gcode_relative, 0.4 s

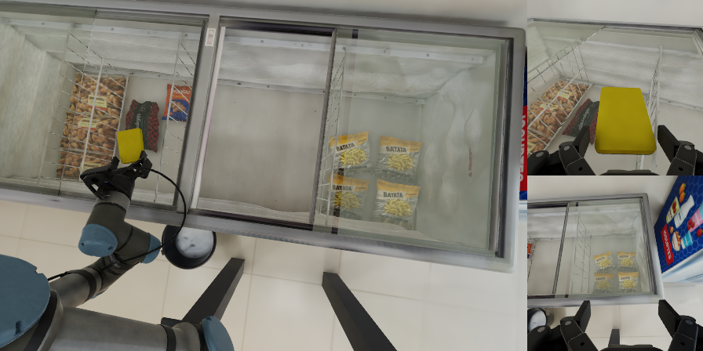R 371 -369 419, 47 1 -88, -2 -100 -2, 88. L 552 568 15, 77 26 -58, 32 -95 0, 88. Camera 479 84 741, 9 8 -99, 13 -99 -7

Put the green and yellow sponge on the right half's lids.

T2 G91 G1 X0.3 Y-0.7 Z-0.7 A0.1 B-0.1 C0.0 S73.6
